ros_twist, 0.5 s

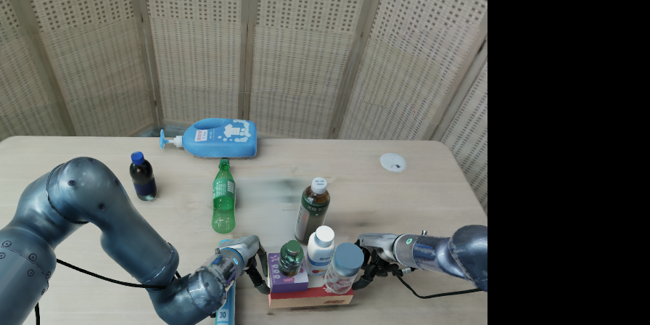R 344 -251 86, -31 80 -52, 89 5 -45, 38, tips -41 90 115, -60 124 132, -60 81 85, -71 68 75, -75 71 47. L 339 -78 82, -30 -61 -73, 92 0 -38, 41, tips -11 89 122, 4 125 139, 8 93 80, 28 73 79, 49 83 86. Camera -12 -20 827, 67 -1 -74, 1 -100 2

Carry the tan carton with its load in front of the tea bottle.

right_twist: {linear: {x: 0.007, y: -0.064, z: -0.054}, angular: {x: 0.01, y: -0.01, z: 0.03}}
right_gripper: {position: 0.037}
right_thumb: {thumb_x: 0.000, thumb_y: 0.000, thumb_z: 0.000}
right_index: {index_x: 0.000, index_y: 0.000, index_z: 0.000}
right_middle: {middle_x: 0.000, middle_y: 0.000, middle_z: 0.000}
right_ring: {ring_x: 0.000, ring_y: 0.000, ring_z: 0.000}
right_little: {little_x: 0.000, little_y: 0.000, little_z: 0.000}
left_twist: {linear: {x: 0.001, y: -0.067, z: -0.056}, angular: {x: 0.00, y: 0.01, z: 0.03}}
left_gripper: {position: 0.039}
left_thumb: {thumb_x: 0.000, thumb_y: 0.000, thumb_z: 0.000}
left_index: {index_x: 0.000, index_y: 0.000, index_z: 0.000}
left_middle: {middle_x: 0.000, middle_y: 0.000, middle_z: 0.000}
left_ring: {ring_x: 0.000, ring_y: 0.000, ring_z: 0.000}
left_little: {little_x: 0.000, little_y: 0.000, little_z: 0.000}
